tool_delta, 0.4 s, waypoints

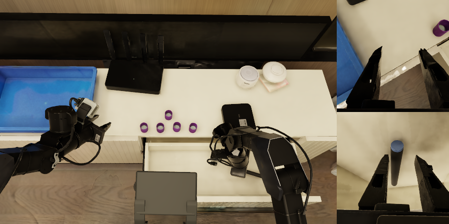R 297 948 237, 40 91 -7, 29 -6 95, 29. L -194 738 329, 38 64 67, 87 0 -50, 41. Camera 854, 2 90 44, 100 -2 0

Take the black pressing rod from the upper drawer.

R497494506499499501499 L500500500500500500501
